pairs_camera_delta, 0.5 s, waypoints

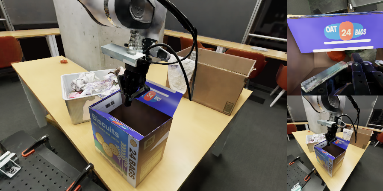R -54 26 518, -26 91 31, -74 -40 55, 0. Camera 549, 6 -85 -52

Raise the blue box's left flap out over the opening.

position x=+10 y=+64 z=+37 rotation rx=+0.1 ry=-2.6 rz=-2.7 grip=-1
